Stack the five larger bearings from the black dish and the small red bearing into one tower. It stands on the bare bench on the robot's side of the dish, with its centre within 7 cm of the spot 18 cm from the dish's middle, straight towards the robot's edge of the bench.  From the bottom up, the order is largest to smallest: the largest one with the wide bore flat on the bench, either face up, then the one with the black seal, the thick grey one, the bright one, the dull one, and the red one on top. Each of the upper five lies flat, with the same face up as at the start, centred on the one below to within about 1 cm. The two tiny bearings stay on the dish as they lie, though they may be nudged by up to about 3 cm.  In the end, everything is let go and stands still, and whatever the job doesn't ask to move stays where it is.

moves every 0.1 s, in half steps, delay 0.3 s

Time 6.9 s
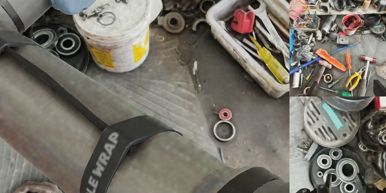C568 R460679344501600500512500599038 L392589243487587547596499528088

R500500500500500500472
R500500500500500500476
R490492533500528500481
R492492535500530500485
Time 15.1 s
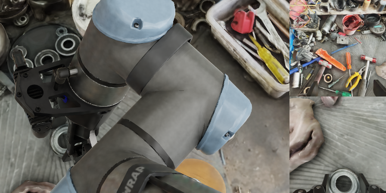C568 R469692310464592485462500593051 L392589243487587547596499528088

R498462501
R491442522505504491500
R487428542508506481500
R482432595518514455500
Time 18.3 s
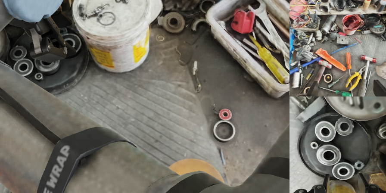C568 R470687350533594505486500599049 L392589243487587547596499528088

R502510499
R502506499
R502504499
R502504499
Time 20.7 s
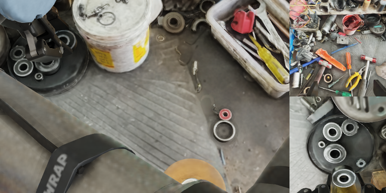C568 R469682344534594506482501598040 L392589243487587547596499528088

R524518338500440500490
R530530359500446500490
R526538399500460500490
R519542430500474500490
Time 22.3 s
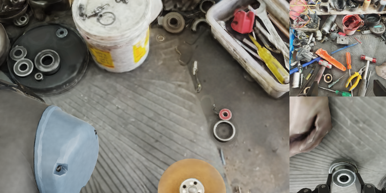C568 R472688311528594519444500583040 L392589243487587547596499528088

R499480502498500501508
R499462504
R485448542492502512500
R473440582487506521500
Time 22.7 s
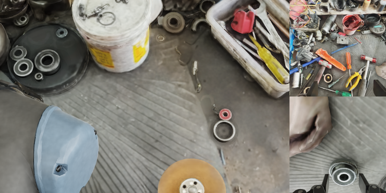C568 R472688311529594519444500583048 L392589243487587547596499528088

R459450630479508535500
R447460668472512546500
R448486672472510546500
R452506667475510543500
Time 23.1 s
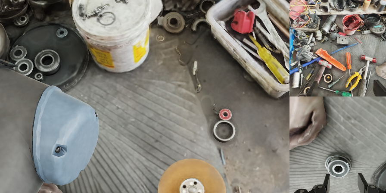C568 R470682316523596515445500584048 L392589243487587547596499528088

R466524626480508532500
R478536585487506523500
R487532550492504514500
R494524527496502507500
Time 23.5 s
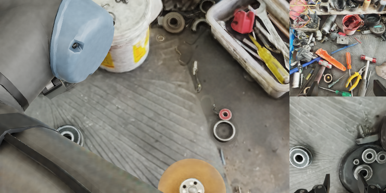C568 R463680336506600503449500586048 L392589243487587547596499528088

R498516514
R500510508
R501506504
R499504504
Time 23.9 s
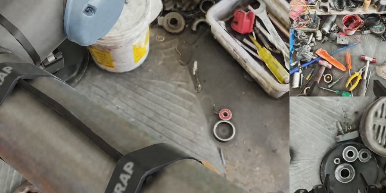C568 R462684342501600500450500587048 L392589243487587547596499528088

R499504502
hold
hold
hold
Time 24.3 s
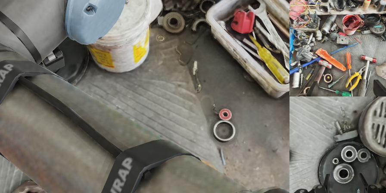C568 R462684342500600500450500587048 L392589243487587547596499528088

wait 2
R500510500
R500522500
R500530500
R502538499
R502536499
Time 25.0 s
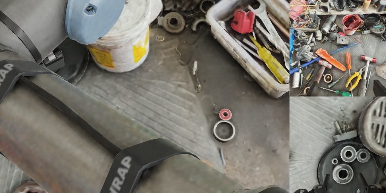C568 R462685342500600500450500587048 L392589243487587547596499528088

R502532499
R502524499
R502518499
R502512499
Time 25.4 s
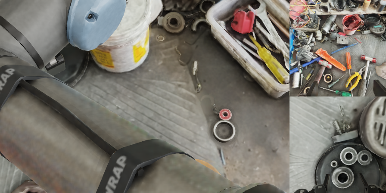C568 R461689342500600500450500587048 L392589243487587547596499528088

R502508499
R502504499
hold
hold
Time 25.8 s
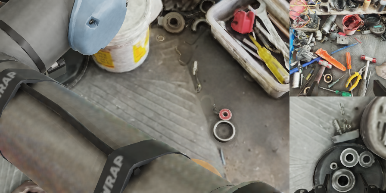C568 R462691342500600500450500587048 L392589243487587547596499528088

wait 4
R498500499500500500460
R498500499500500500460
R498498499500500500460
hold
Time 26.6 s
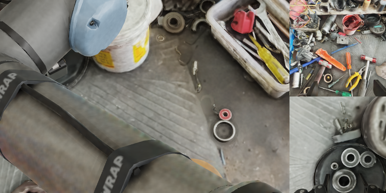C568 R462691342500600500450500587048 L392589243487587547596499528088

R500482500500500500460
R500466500500500500460
R506448475500500500460
R513430452
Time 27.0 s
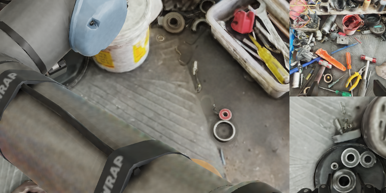C568 R462691342500600500450501587040 L392589243487587547596499528088

R525432403
R538442361
R545458338
R547472330
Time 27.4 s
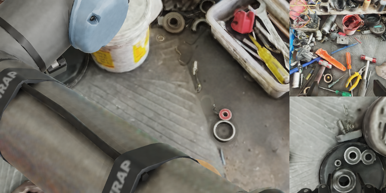C568 R463685339501600499450501587040 L392589243487587547596499528088

R541500356
R532522386
R521532425
R511536455
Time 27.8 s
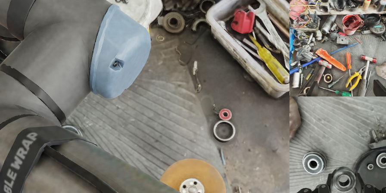C568 R468681320501600499450501587040 L392589243487587547596499528088

R505528476
R502520488
R500512494
R499508498
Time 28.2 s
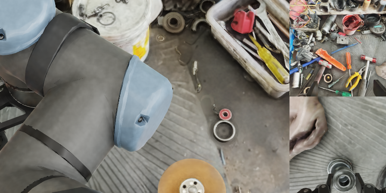C568 R471685311501600499450501587040 L392589243487587547596499528088

R499504498
hold
hold
hold
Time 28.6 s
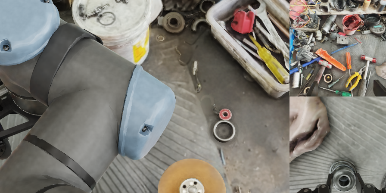C568 R471686311501600500450501587040 L392589243487587547596499528088

hold
R498500499499500502514
R500500500499500502508
R500498500499500502508
R500496500500500500508
R501478502500500500508
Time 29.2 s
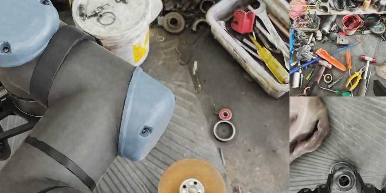C568 R471687310500600500450500587040 L392589243487587547596499528088

R501460502
R489442524502520501500
R474430544502540501500
R453442580502580501500
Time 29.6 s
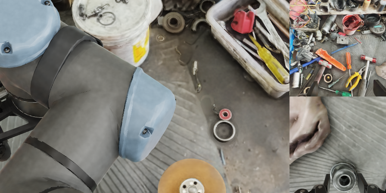C568 R471686310500600499450501587048 L392589243487587547596499528088

R436456608500614500500
R427480626500638500500
R421496637500652500500
R423516631500644500493
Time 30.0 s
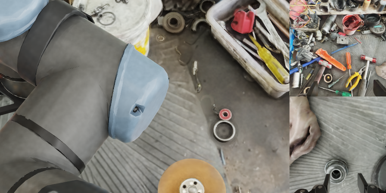C568 R467679316500600500469500595048 L392589243487587547596499528088

R427530624500632500493
R446540595500598500493
R463546566500568500490
R480536540500540500500
